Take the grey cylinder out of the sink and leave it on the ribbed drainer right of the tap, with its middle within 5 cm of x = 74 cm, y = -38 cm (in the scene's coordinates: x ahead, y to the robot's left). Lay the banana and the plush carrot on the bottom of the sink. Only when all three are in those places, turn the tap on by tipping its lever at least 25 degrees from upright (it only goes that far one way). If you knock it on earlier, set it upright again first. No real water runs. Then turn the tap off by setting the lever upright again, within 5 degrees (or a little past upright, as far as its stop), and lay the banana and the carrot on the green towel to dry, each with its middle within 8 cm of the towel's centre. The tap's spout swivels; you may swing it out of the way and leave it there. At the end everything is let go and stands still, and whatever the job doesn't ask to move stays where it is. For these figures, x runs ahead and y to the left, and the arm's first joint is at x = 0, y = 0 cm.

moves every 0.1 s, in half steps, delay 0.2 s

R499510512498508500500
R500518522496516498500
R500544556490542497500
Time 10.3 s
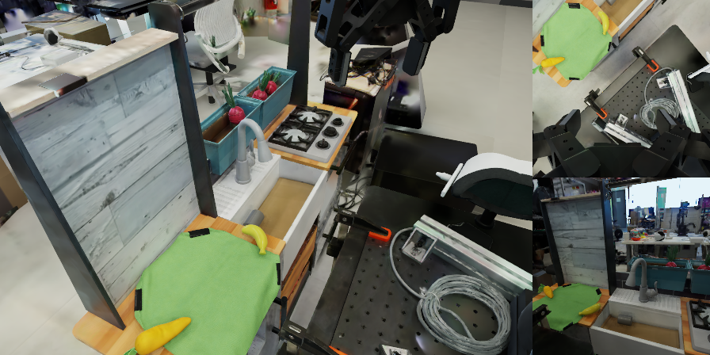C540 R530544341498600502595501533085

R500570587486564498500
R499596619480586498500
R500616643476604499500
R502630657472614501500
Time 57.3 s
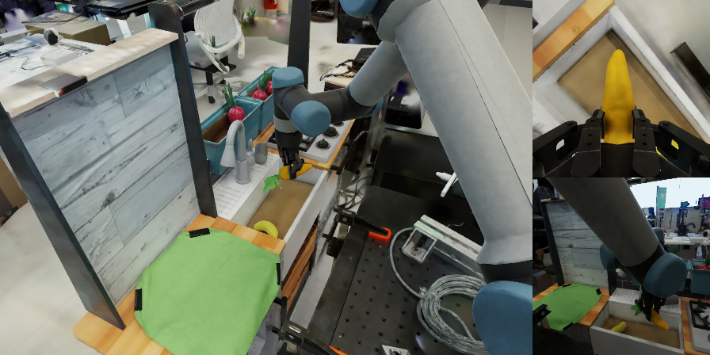C540 R516660447506600502539500408026

R405462320499514506490
R400478308499514506490
R397486300499514506490
R397488298499514506490
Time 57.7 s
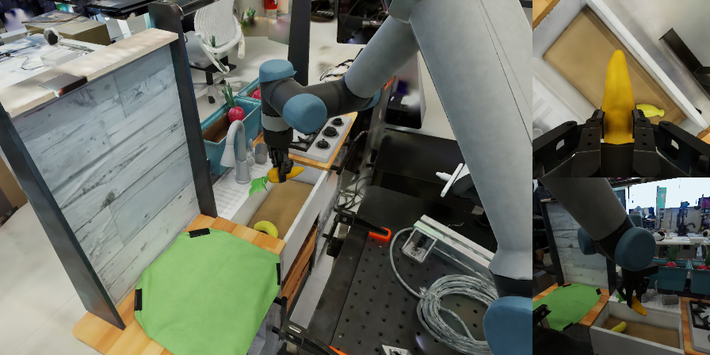C540 R506652427504600501534499406025

R396490296499514506490
R396490296499514506490
R396492296499514506490
R398492296499514508490
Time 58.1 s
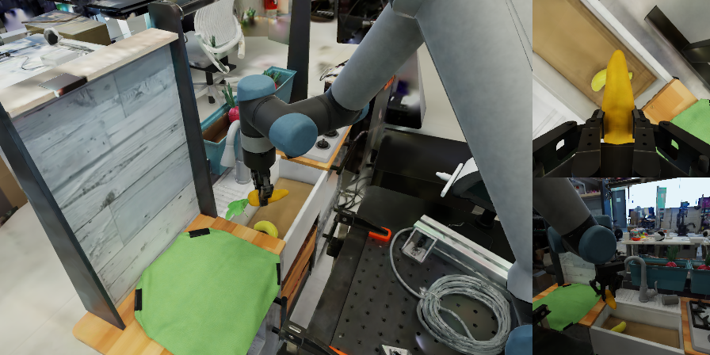C540 R494651403502600500528499404025

R398492296501516508490
R398492296501516508490
R399492298501516508490
R406496313499514506490
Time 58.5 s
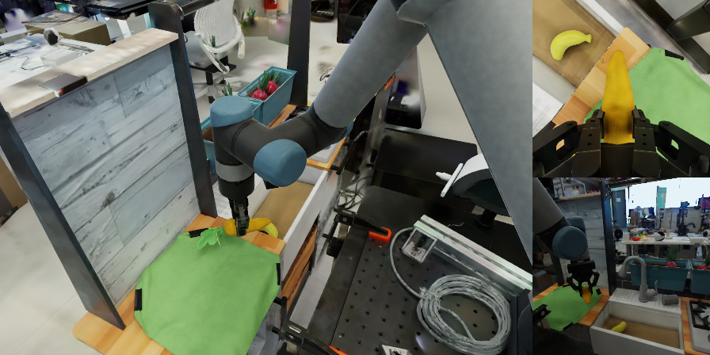C540 R483651382500600499523499403025

R414502327499512506490
R432518365498510504490
R448534395500506504490
R466558431
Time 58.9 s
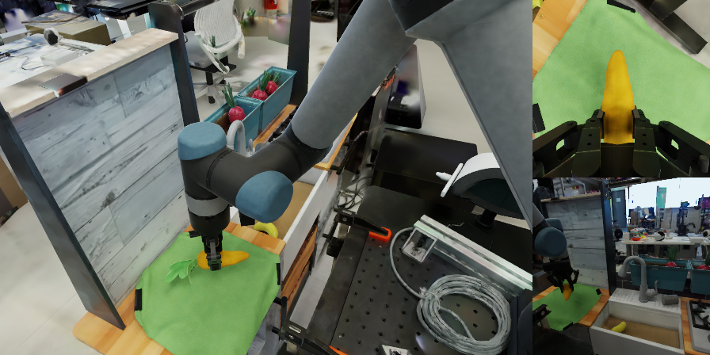C540 R470651357497600499516500401025

R477574458
R485570478
R490562487
R495542493
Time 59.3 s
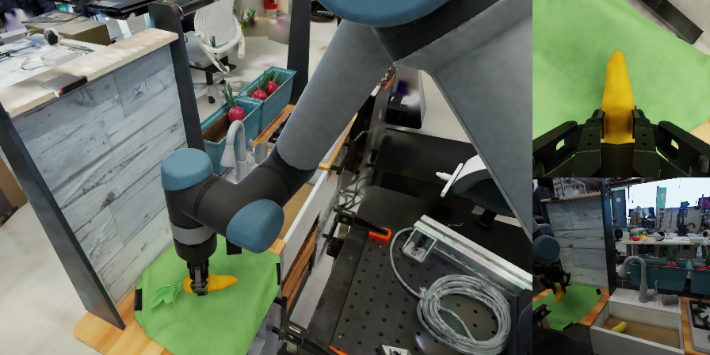C540 R467658350496600499515500401025

R497526494
R498514496
R498506496
R498502496
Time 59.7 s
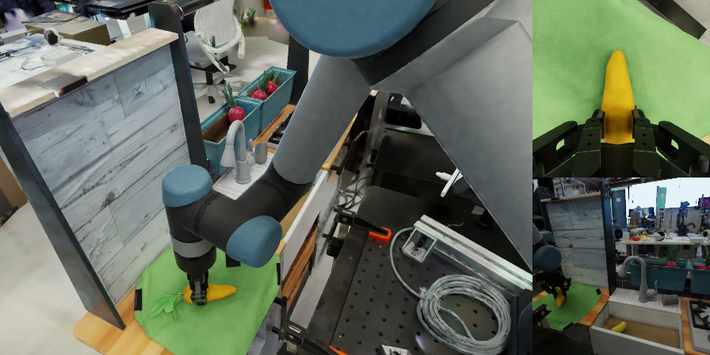C540 R466663349496600499515500401025

R498500496
hold
hold
hold
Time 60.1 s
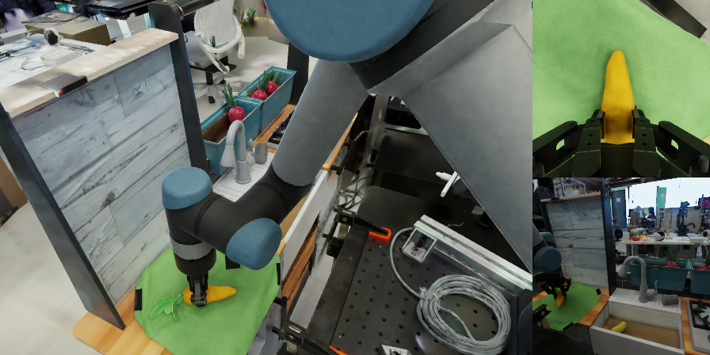C540 R466664349496600499515500401025

hold
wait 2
R500498502500500500527
R500498502500500500527
R500498502500500500527
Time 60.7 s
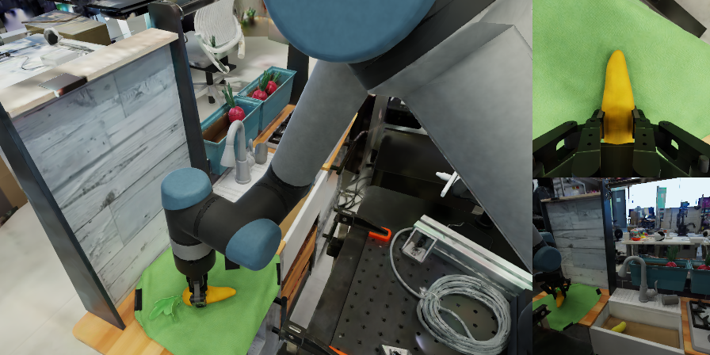C540 R466664349496600499515500401025

R500498502500500500527
R500498502500500500526
R500496502500500500512
R500484502
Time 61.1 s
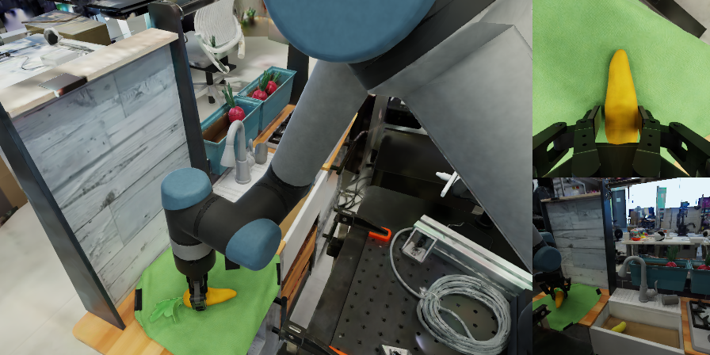C540 R466664349496600499515500401052

R500470502
R502442502
R504420502
R514418517500508498500
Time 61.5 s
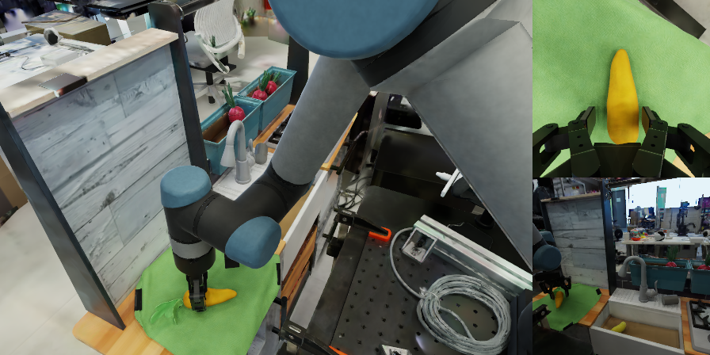C540 R466662349496600499515500401053

R522422534500514498500
R541444576500532496500
R559464614499548494500
R575484650499564492500
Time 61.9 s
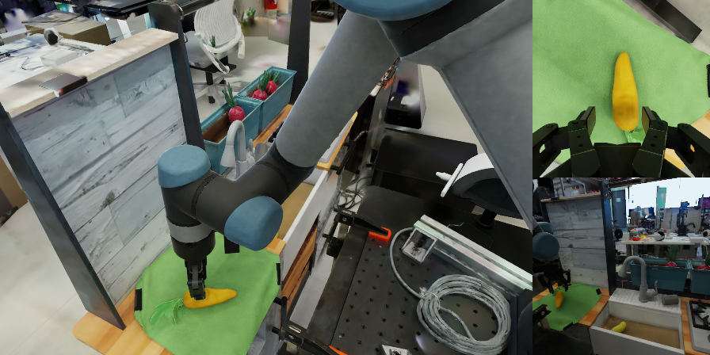C540 R467653351496600499513500401053

R586496673499574490500
R592504689499580488500
R595508697499582488500
R597512698497582488500
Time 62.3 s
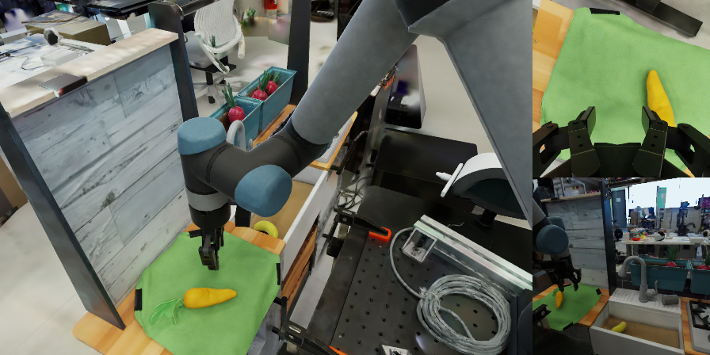C540 R476650370500600500485500401053

R599516698495584489500
R599518694495582491500
R596518688493580491500
R587536665493570493505
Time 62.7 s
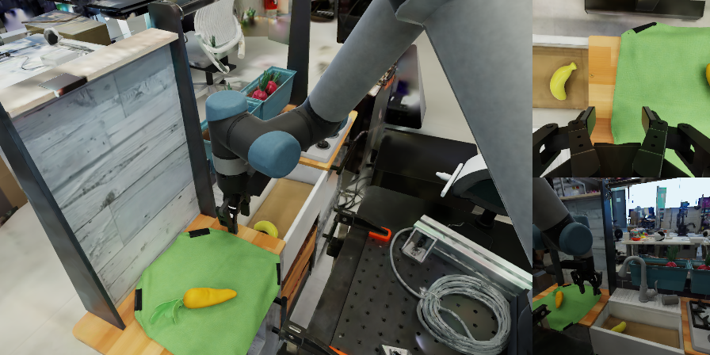C540 R487650394504600498453500412053

R577552642493562493505
R560576600495546494505
R544594567496532496505
R530590537498520498500
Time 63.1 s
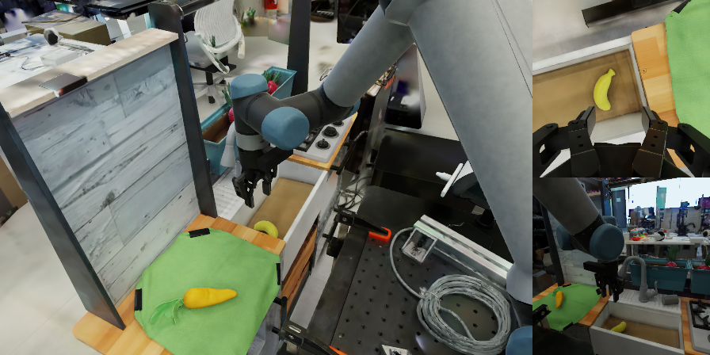C540 R496653412506600495432500427054

R518578518498512498500
R511556507498506498500
R506538501
R504524500
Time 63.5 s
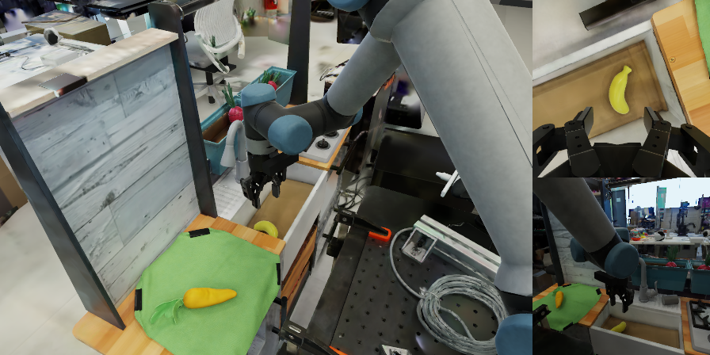C540 R500663418506600493424500435057

R502516498
R502512498
R502508498
R502506498
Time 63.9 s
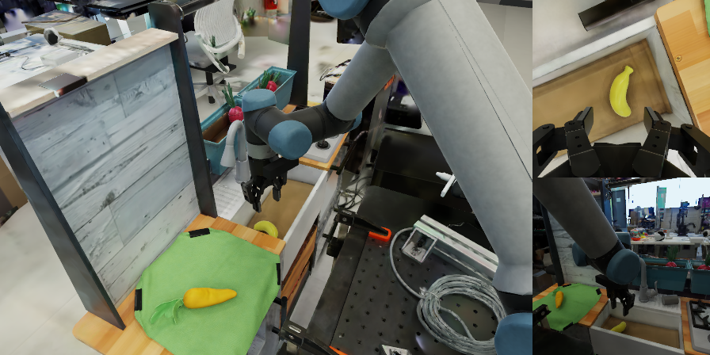C540 R500666418506600492424500435057

hold
hold
hold
hold
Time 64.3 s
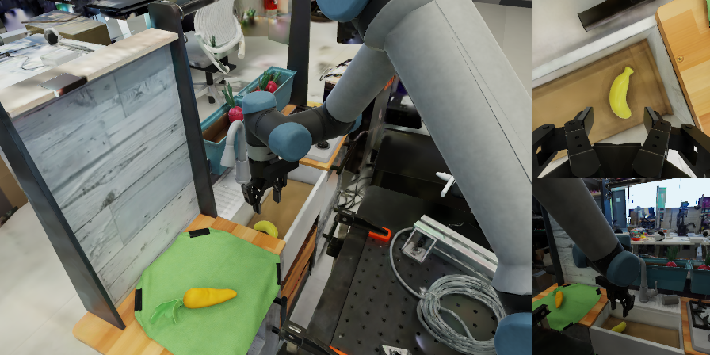C540 R501667418507599492424500435057

hold
R502512500500502500500
R504524500500504502500
R506560497500508502500
R509592495500512502500
R509608493500510500500
R507614493500508500500
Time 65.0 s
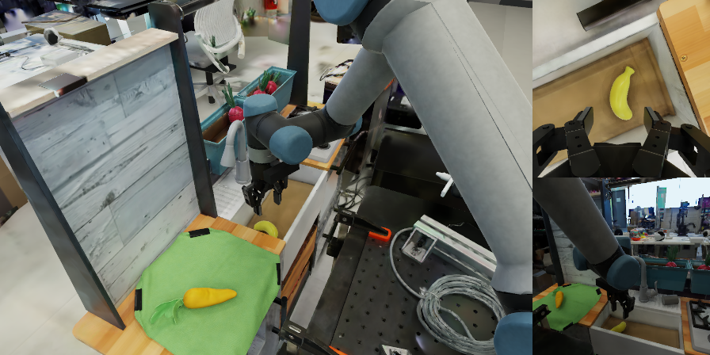C540 R501670418506600492423500437057

R505596493
R504576496
R502550498
R500530498
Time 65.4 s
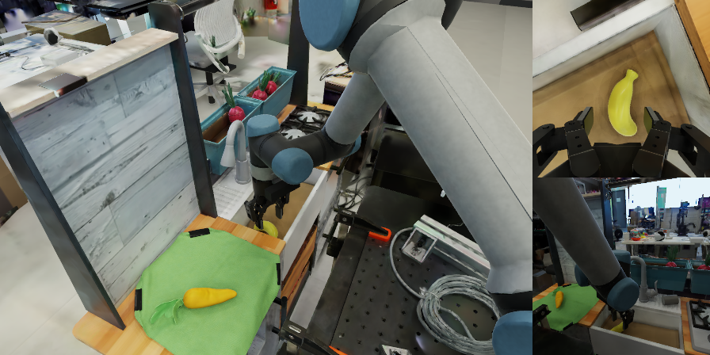C540 R502682417506600492420500439057

R500516500
R500508500
R498504500500500500460
R498504502500500500460
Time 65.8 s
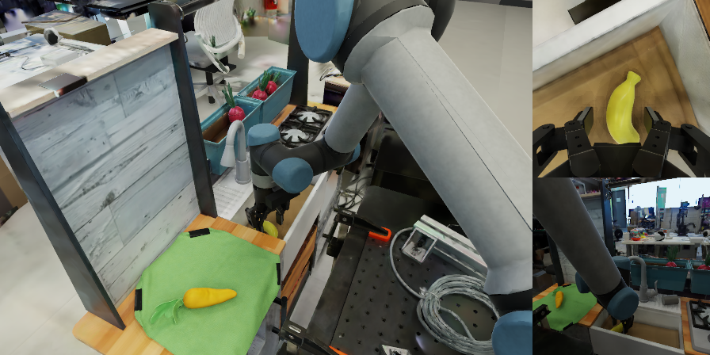C540 R502687417506600492420500440057

R498502502500500500460
hold
R500500500500500500460
R500500498500500500464
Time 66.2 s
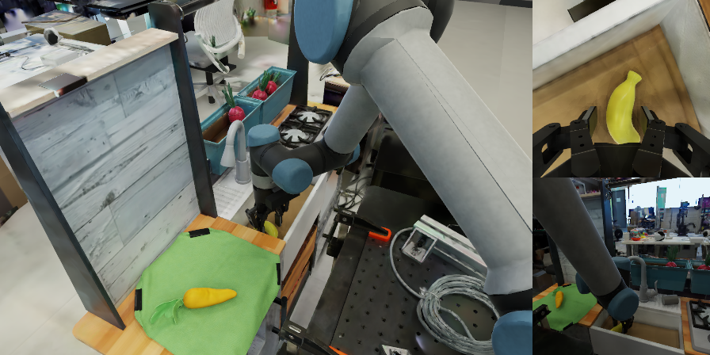C540 R502687417506600492420500440042

R500500498500500500473
R500500498500500500474
R500500498500500500474
R500484500
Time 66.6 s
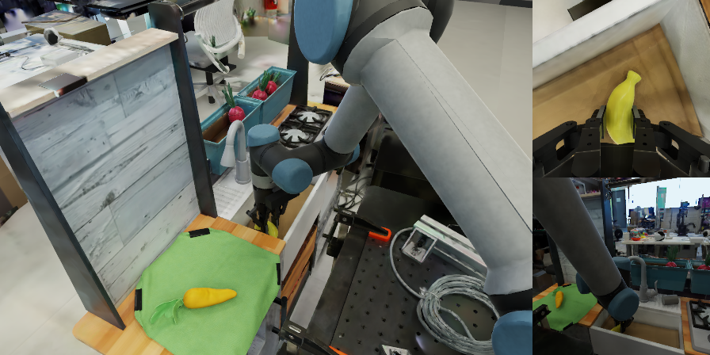C540 R502687417506600492420500440026

R498468500
R496422504
R493378509
R487336512
R485306512502498502490
R473312491502492502490
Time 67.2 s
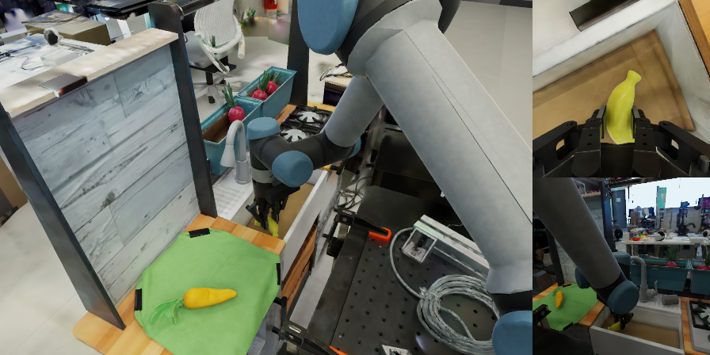C540 R502678417506599492420500440026

R464326470504484504490
R443368426507472505490
R425406388509460507490
R407440352509450509490
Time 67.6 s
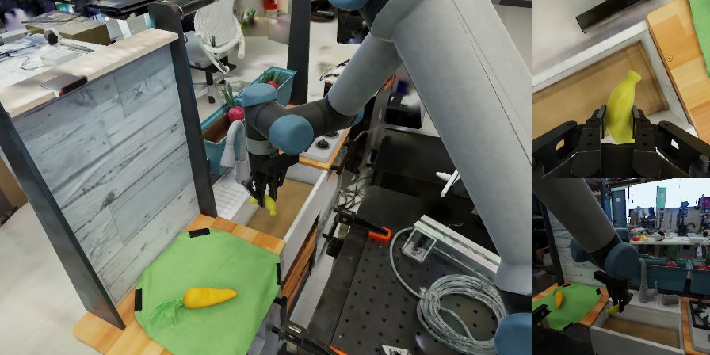C540 R500660417506600493422500438025

R396464327509442511490
R388478313510438513490
R385486306510436515490
R390492315510440515490
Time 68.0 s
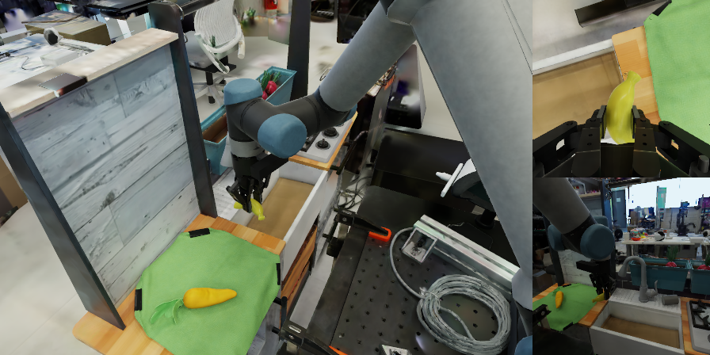C540 R490652401504600497435500424025

R398496324508444515490
R416510359507454511490
R433524389505464509490
R454546429503476508490
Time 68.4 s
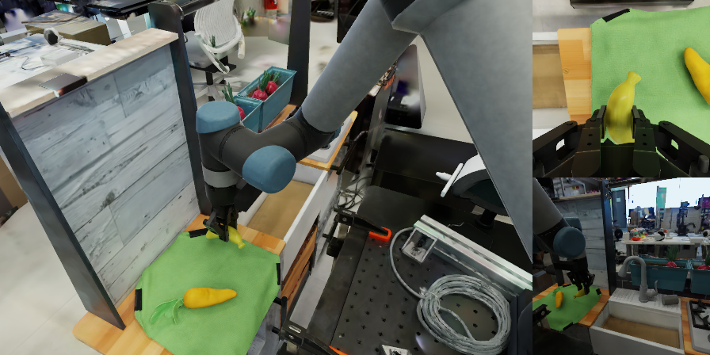C540 R477652379498600500455500411025

R469566457502484504490
R481566476500492502490
R488562487
R491542495
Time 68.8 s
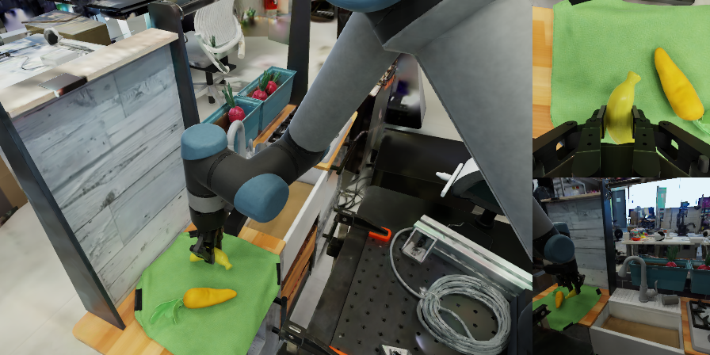C540 R470656369495600502466500406025

R494526497
R496514498
R496506498
R496502498
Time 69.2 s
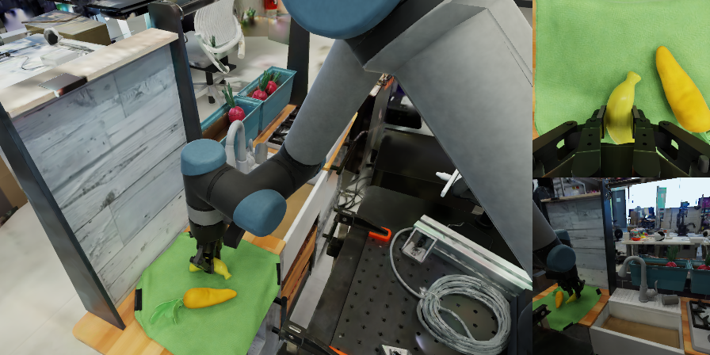C540 R470662368495600501467500406025

hold
hold
hold
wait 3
R502498502500500500522
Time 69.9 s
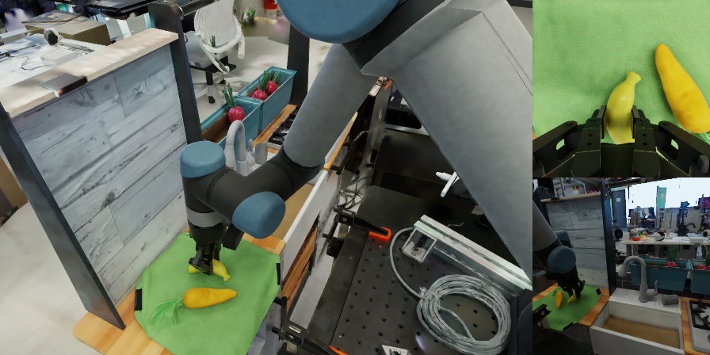C540 R469663367495600502467500405025

R502498502500500500522
R502498502500500500522
R500498502500500500522
R502484500500500500522
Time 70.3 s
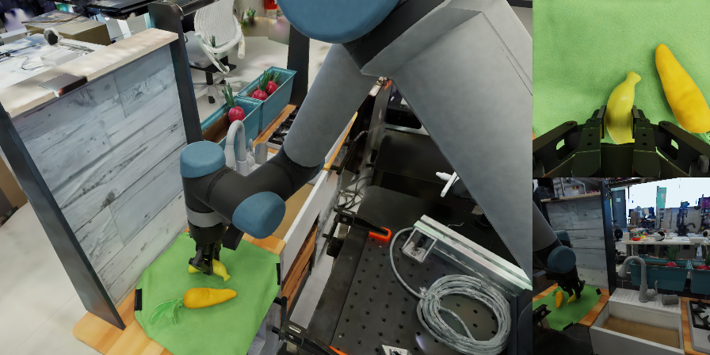C540 R469663367495600502467500405025

R502470500500500500507
R508436499500500500506
R512406497500500500506
R521372492500500500523
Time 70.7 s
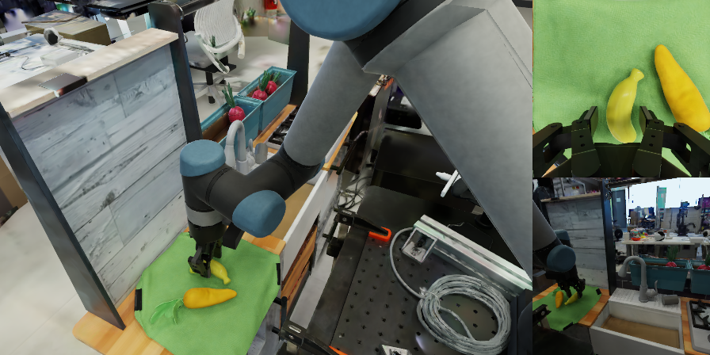C540 R469661367495600501468500405047

R529348487500500500523
R533348486500500500531
R532356484500500500528
R527386487500500502524
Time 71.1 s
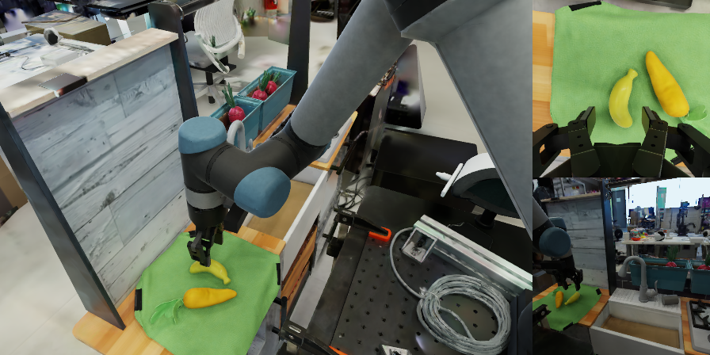C540 R471648366495600501468500405057

R521414490500500502515
R515444494500500502509
R510466497
R506482499
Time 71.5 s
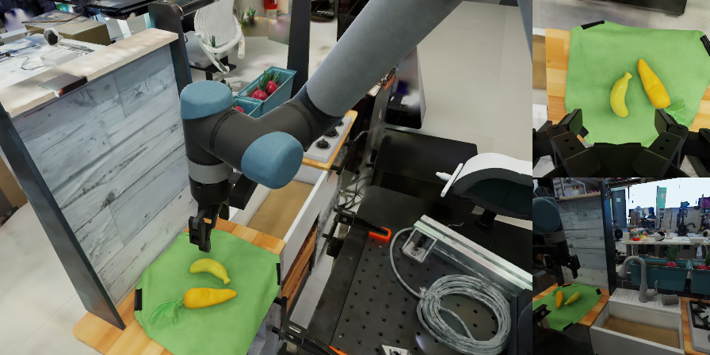C540 R475633364494600501468500405083

R504490502
R502494502
hold
hold
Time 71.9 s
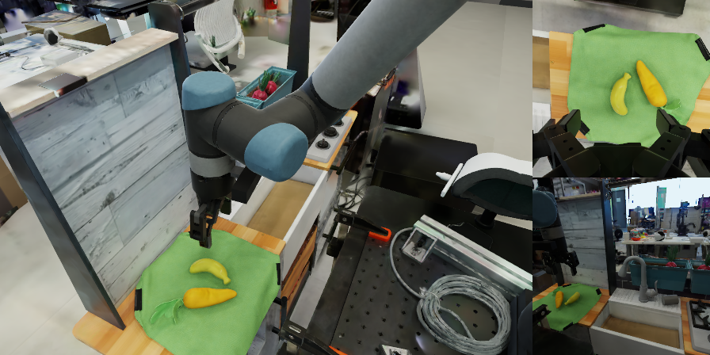C540 R475630364494600501468499405085

hold
hold
hold
hold
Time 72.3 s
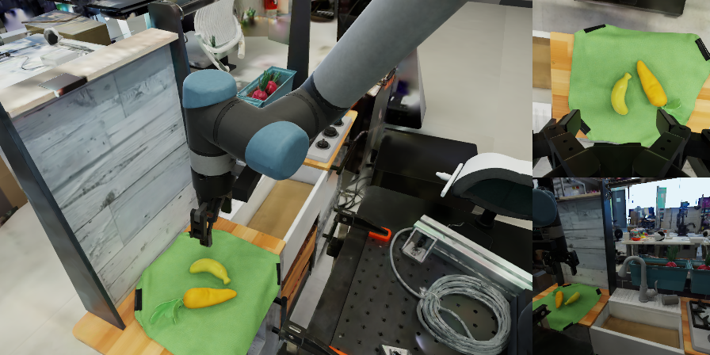C540 R475630364494600501468499405085

hold
hold
hold
hold
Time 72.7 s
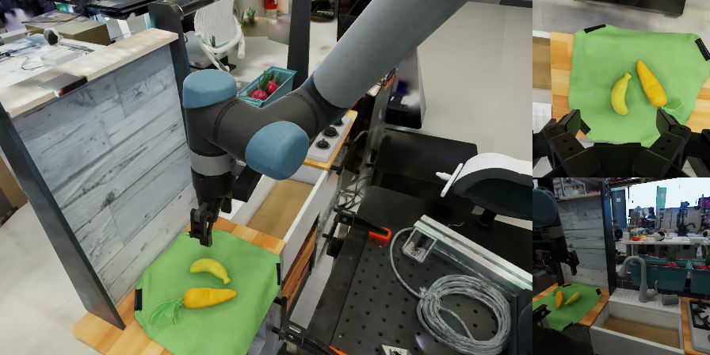C540 R475630364494600501468499405085

hold
hold
hold
hold
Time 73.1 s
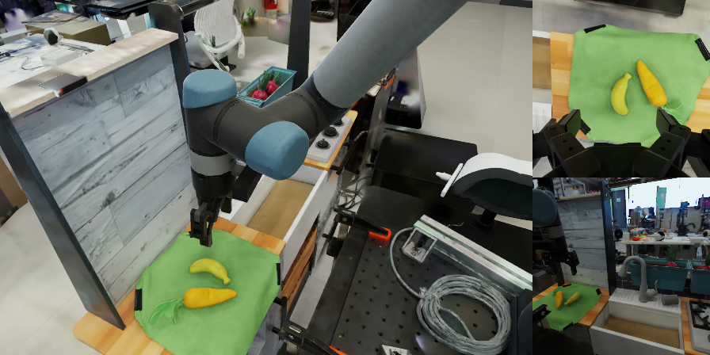C540 R475630364494600501468499405085

hold
hold
hold
hold
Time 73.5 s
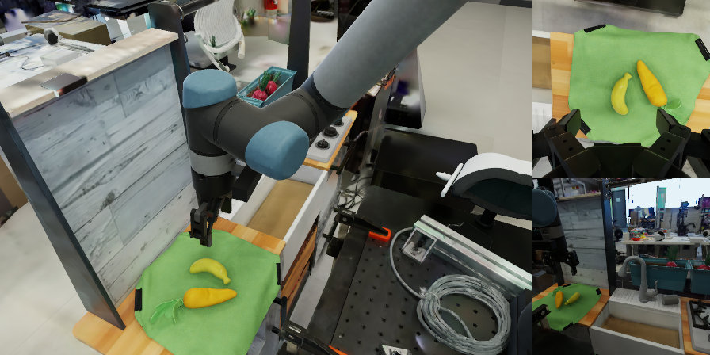C540 R475630364494600501468499405085

done
